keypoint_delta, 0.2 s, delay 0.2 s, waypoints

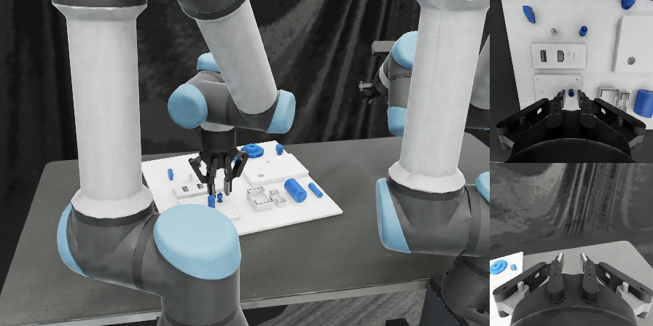R 331 471 1220, 2 64 77, 100 -1 -2, 34. L -55 611 1019, 0 100 0, 94 0 35, 26. Camera 661, 0 47 88, 100 0 0

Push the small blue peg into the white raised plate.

R500500500506500500497500500 L500508500493500497507500503
